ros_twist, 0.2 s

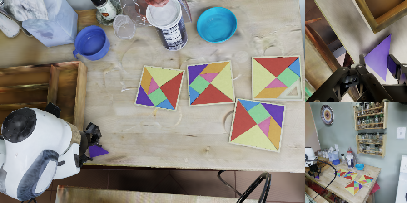R 248 175 23, 0 0 -100, 87 -49 0, 41. Camera 144 -205 856, 28 24 -93, 7 -97 -23

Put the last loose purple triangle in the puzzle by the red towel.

twist: {linear: {x: 0.037, y: -0.113, z: 0.021}, angular: {x: -0.01, y: 0.01, z: 0.19}}
gripper: {position: 0.031}
